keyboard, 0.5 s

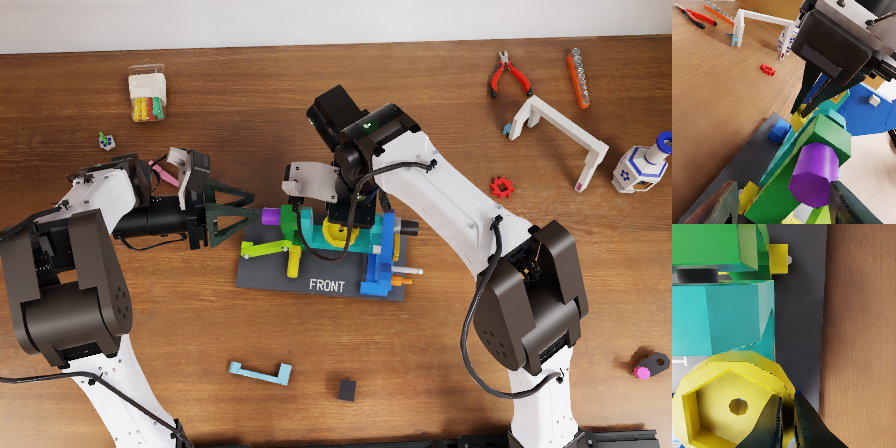R 16 799 332, -16 99 2, 9 -1 100, 7. L -126 779 331, 98 14 17, 21 -49 -84, 45. Camera 906, 1 93 36, 100 -1 0

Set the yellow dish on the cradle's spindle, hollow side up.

R> d1 f2 w1 x7 L> x1
